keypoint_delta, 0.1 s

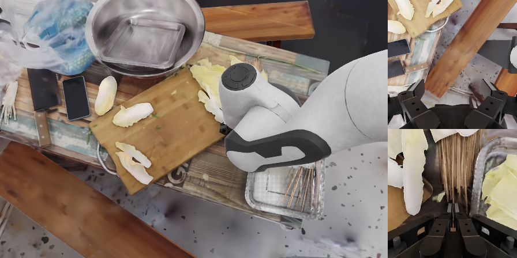R 143 845 304, 17 98 -4, 98 -18 -13, 2. L -372 543 169, -1 100 1, 8 1 -100, 85. Camera 869, 0 93 37, 100 0 0

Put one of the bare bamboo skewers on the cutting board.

R501495508502497474493498476
